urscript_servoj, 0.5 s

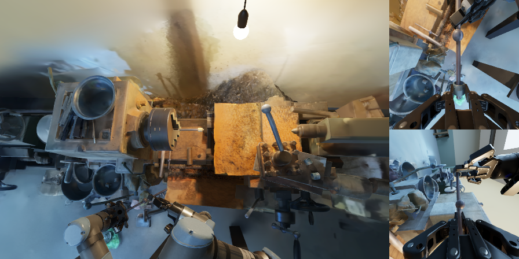R joints -34 -143 -131 91 95 -85, 418 173 123, 48 87 -4, 10 -1 100, 12. L joints -60 -74 -132 -64 92 97, 354 310 141, -1 3 -100, -92 -40 0, 29. Camera 506 -167 1050, 24 11 -97, -7 -99 -13
servoj([-0.5930, -2.4902, -2.2865, 1.5960, 1.6591, -1.4861]) # right
rq_move(222) # right
servoj([-1.0458, -1.2858, -2.2952, -1.1244, 1.6063, 1.6847]) # left
rq_move(171) # left

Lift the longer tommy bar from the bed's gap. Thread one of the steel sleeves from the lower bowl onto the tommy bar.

rq_move(255) # right
servoj([-1.1264, -1.3140, -2.2823, -1.1095, 1.6068, 1.6049]) # left
rq_move(255) # left
